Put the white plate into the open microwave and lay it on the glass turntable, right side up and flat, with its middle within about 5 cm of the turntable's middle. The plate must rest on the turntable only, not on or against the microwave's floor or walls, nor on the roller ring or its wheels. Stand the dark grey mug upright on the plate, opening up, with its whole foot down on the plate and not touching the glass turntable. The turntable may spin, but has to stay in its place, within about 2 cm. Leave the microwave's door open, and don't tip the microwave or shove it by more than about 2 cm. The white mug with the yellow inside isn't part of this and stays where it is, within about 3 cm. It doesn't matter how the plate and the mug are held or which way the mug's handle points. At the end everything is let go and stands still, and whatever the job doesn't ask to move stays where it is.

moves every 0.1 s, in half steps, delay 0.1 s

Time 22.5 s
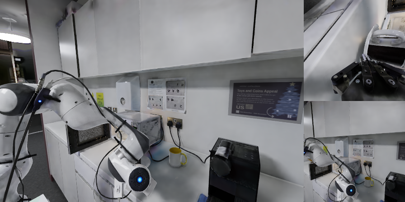C508 R473626414486556582493417555003e391512363

R392450544507512497497
R394450549507512497497
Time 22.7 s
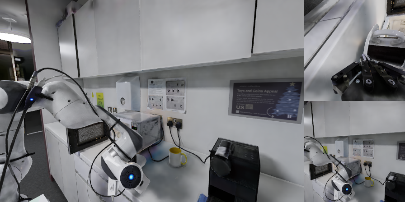C508 R466626416487556582493417555003e385510361

R396450553508512498497
R397450558508512498497
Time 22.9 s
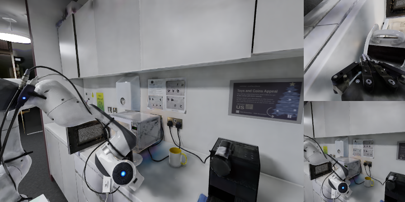C508 R460625419488556582493417555003e379508360

R401450561507514500497
R402450562507514500497
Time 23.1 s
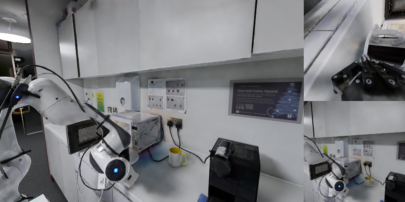C508 R454624423489555583492417555003e374507359

R402450562504514500497
R404452563504514500497
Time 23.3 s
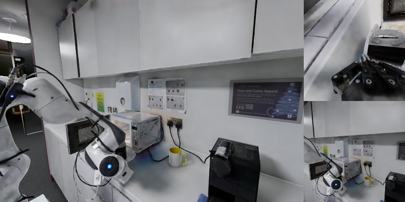C508 R448623428490555583493416554003e368506357

R405452561504514500497
R409454563506514501497
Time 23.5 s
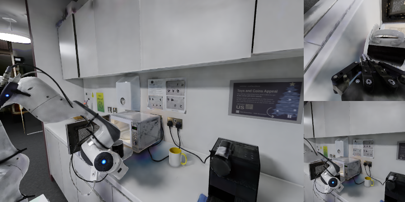C508 R442621433491555583494417555003e363505356

R411456562506514501497
R418458559504514500497
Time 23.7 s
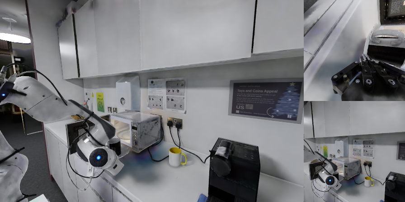C508 R436620438491555583494416554003e358505355

R422460560504512500497
R427462563504510500497
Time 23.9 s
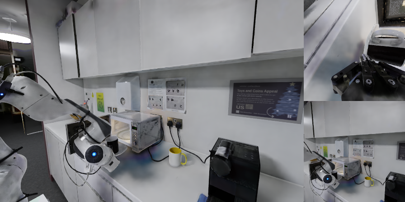C508 R430619444492555583495416554003e355505353

R435464558504510500497
R440466562504510500497
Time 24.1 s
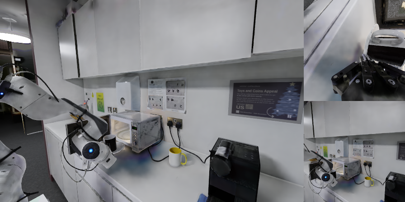C508 R425618449493554584495416554003e352505353

R446468560504510500497
R452470557504510500497
